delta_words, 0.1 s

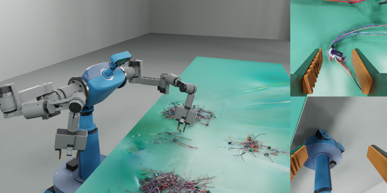R -365 695 1068, -25 95 17, -95 -20 -23, 68. L 243 811 1575, -23 97 -7, -88 -18 45, 33. Base. Camera 840, 0 34 94, 100 0 0

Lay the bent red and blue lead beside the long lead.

R right 0 L up 1 tipaway 0 open 5
